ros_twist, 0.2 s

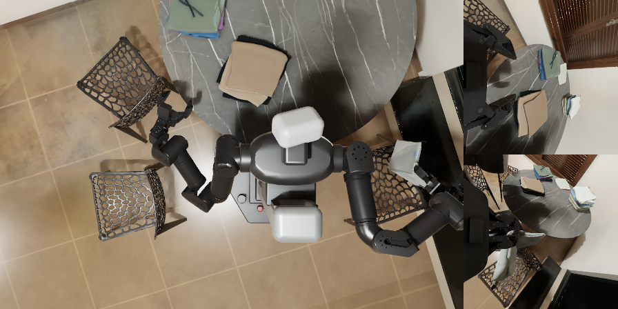R -43 -540 333, 52 20 -83, -34 -84 -42, 9. L 274 441 209, 75 -32 -57, -39 -92 0, 92. Camera 37 180 2004, -2 2 -100, 0 -100 -2

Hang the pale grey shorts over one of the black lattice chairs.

right_twist: {linear: {x: 0.001, y: 0.004, z: -0.034}, angular: {x: 0.00, y: 0.00, z: 0.00}}
right_gripper: {position: 0.000}
left_twist: {linear: {x: 0.003, y: -0.040, z: 0.000}, angular: {x: 0.14, y: -0.06, z: -0.23}}
left_gripper: {position: 0.081}
